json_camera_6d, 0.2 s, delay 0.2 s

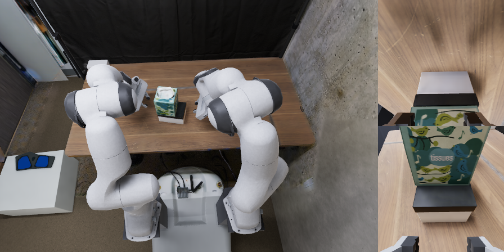R 41 -110 1204, -61 30 73, 18 -85 50, 44. L -250 -144 1230, 64 48 60, 18 -85 49, 43. Camera 1119, -1 -50 -86
{"right": {"position": [0.041, -0.110, 1.204], "rotation": [-0.769, -0.435, -0.468, 0.179, -0.849, 0.497], "gripper": 0.044}, "left": {"position": [-0.250, -0.144, 1.230], "rotation": [-0.750, 0.203, 0.629, 0.179, -0.854, 0.489], "gripper": 0.043}}

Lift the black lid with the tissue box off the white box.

{"right": {"position": [0.034, -0.112, 1.213], "rotation": [-0.763, -0.435, -0.479, 0.173, -0.850, 0.497], "gripper": 0.044}, "left": {"position": [-0.244, -0.147, 1.240], "rotation": [-0.747, 0.216, 0.628, 0.169, -0.853, 0.494], "gripper": 0.044}}
